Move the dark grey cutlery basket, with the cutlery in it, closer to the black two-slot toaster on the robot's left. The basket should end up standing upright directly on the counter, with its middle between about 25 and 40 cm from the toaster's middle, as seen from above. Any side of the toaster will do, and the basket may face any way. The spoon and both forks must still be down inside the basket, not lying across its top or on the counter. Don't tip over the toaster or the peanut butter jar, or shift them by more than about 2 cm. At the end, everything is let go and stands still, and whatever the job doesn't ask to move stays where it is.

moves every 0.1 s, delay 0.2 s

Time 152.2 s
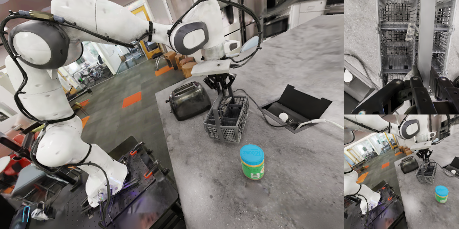C534 R518599386499600498415500553017e409492359

R496507498
R496504498
R496503497
R496503497
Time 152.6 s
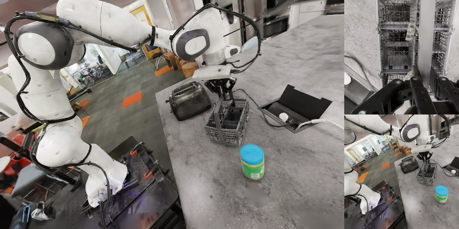C534 R519601386499600498415500553017e410492359

R496504497
R496504497
R495503497
R494502497
R494502498
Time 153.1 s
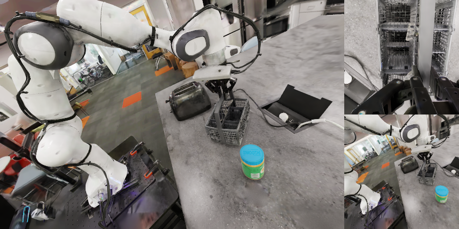C534 R519602386501600499415501553017e410492359

R494502498
R495502498
R497502499
R498502500
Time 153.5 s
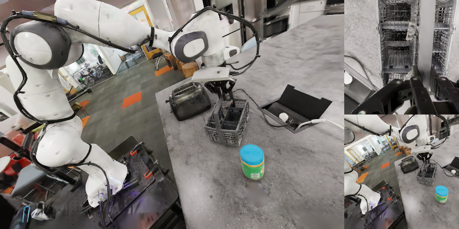C534 R518602385501600500416501554017e409491359

hold
hold
hold
hold
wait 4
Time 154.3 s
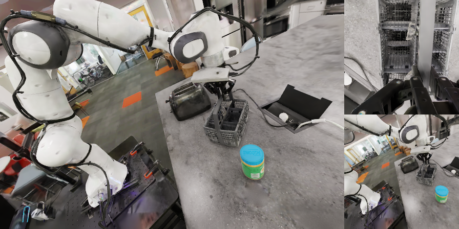C534 R517602385501600500416501554017e409491358

hold
R500501501500499501540
R500500501500499501540
R500499500500499501540
R502497500500500501540
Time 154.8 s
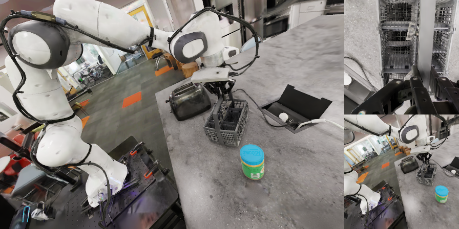C534 R517603386500600500416501554031e409491359

R504487499500500501540
R504479498500500500540
R504460498500500500533
R504443498500500500524
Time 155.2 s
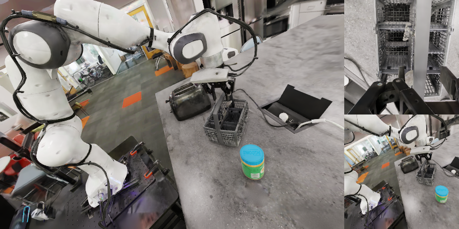C534 R516602386500600500415500553064e408491359

R504437497500501500515
R504439496500501500505
R504453494
R504466494
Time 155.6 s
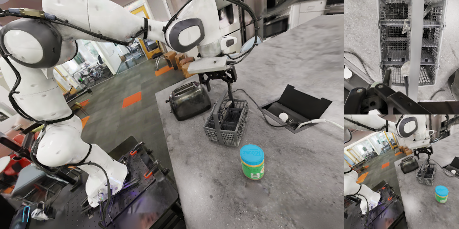C534 R516587387500600501415499553088e405488357

R504480494
R504487494
R505491494
R505491494
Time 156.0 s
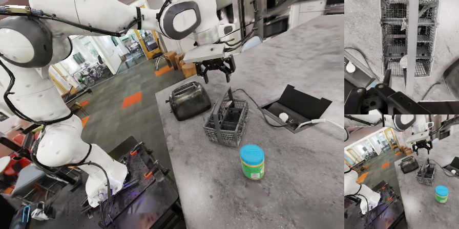C534 R516582387500600502415499553088e403487356

R505491494
R505491494
R505492495
R504495496
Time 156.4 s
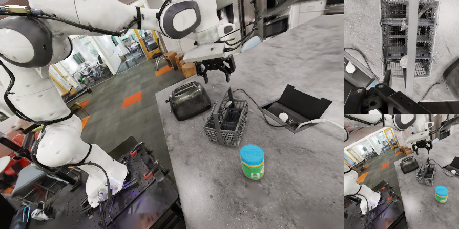C534 R517581386500600501415499553088e403487356

R503498498
R502501499
R501502500
R501503500
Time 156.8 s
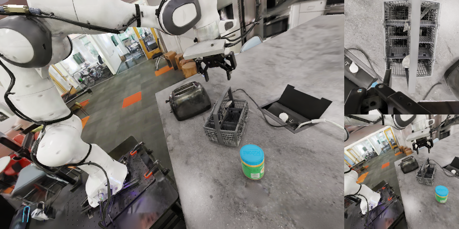C534 R517579385500600500416500554088e403487356

R501502501
R501502501
R501501502
hold
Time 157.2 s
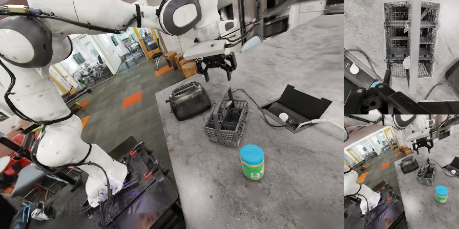C534 R517580385500600500416500554088e403487356

hold
hold
hold
hold
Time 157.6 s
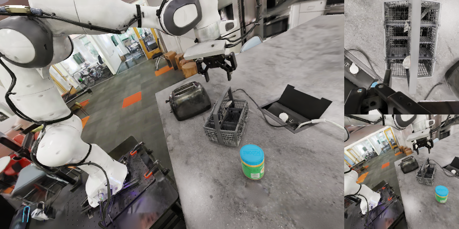C534 R517580385500600500416500554088e404487356

hold
hold
hold
hold
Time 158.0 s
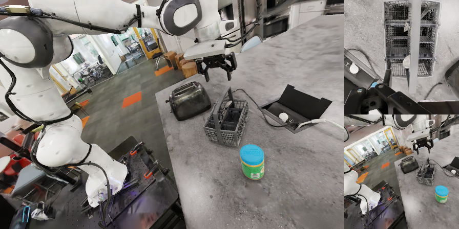C534 R517580385500600500416500554088e404487356

hold
hold
hold
hold
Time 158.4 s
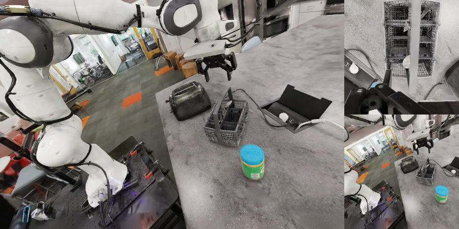C534 R517580385500600500416500554088e404487356

hold
hold
hold
hold
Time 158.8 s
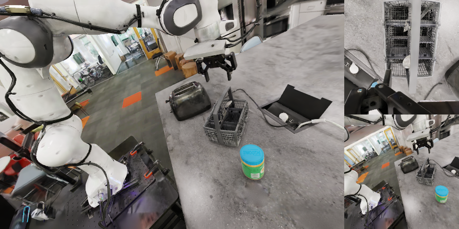C534 R517580385500600500416500554088e404487356

done
